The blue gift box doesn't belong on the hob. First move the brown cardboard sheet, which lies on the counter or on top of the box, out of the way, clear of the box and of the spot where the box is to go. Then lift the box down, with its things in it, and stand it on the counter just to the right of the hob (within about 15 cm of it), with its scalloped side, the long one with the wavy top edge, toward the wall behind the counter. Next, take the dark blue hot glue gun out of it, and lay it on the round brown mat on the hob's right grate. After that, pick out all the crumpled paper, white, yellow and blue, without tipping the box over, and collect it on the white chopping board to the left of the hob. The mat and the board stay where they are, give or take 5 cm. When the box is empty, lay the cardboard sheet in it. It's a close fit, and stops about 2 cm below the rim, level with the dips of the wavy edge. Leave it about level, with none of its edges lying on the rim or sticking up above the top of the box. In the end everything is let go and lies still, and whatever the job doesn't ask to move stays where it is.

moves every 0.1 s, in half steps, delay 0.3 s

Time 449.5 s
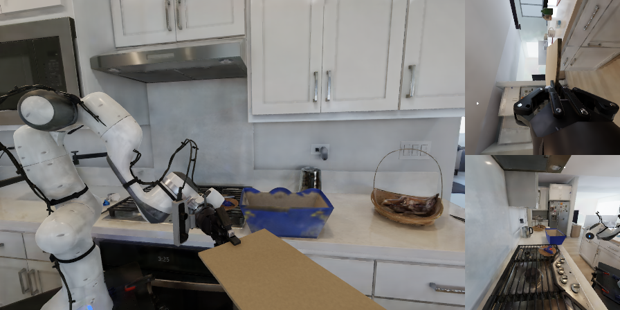C510 R501578381557506418496600504006e377493412

R529474674501464502494
R532474671499466502494
R531478667497468505494
R533482665498468507494
R531486667498468507494
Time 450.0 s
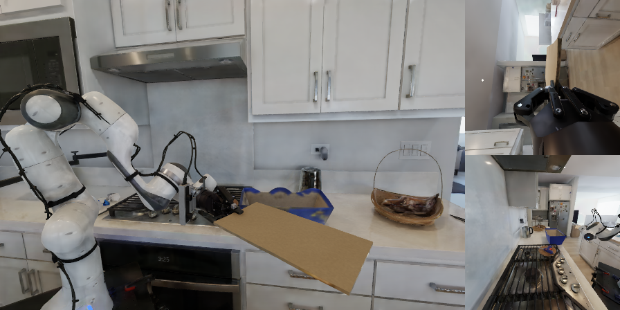C510 R504574414576505435495600502006e373493413

R532490669498468509494
R531494672496468509494
R531498674496470509494
R531500674496470509494
R530502678496470509494
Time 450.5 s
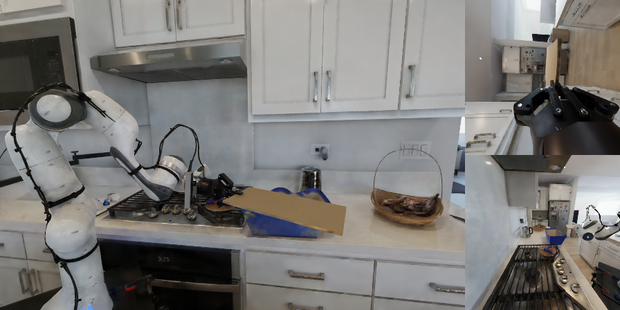C510 R506569444588506453492600498006e373493415

R530502678496470509494
R531502680496468509494
R531502667498470507494
R532502655498472507494
R532504624499478504494
